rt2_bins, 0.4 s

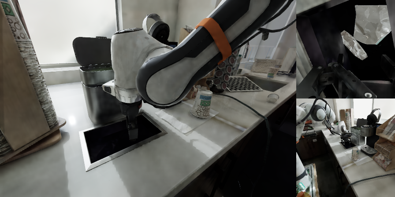R 596 327 1, 16 -6 -99, -92 34 -17, 66. Camera 265 487 313, 74 -53 -42, -57 -82 3

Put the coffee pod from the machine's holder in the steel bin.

0 128 127 130 128 128 128 66
